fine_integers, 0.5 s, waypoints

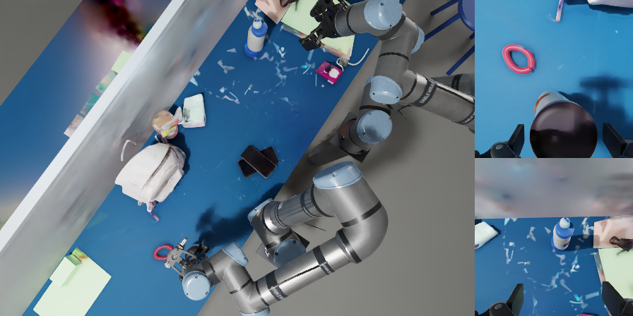R 381 -336 424, 50 0 -87, 0 -100 0, 88. L 279 478 174, 18 0 -98, 0 -100 0, 88. Camera 268 218 1452, 7 -9 -99, -82 -57 0
38095,-33641,42360,30325,-46,8078,8760,27915,47788,17376,31249,76,2770,8760

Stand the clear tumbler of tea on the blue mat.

38096,-33641,42361,30325,-46,8079,8760,27734,47763,15677,31249,76,2756,8760
